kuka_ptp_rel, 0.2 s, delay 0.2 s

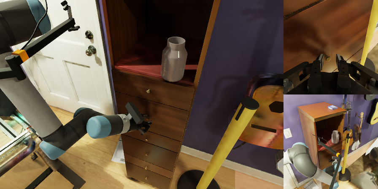R joints -210 -8 67 -164 -35 306, 826 -96 -213, 55 63 -55, 62 -75 -24, 29. Camera 863 -617 418, -8 74 -67, 99 10 -1

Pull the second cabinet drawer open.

PTP_REL {A1 -0.09, A2 0.06, A3 -0.16, A4 0.20, A5 0.03, A6 -0.13}
GRIP(29.1)
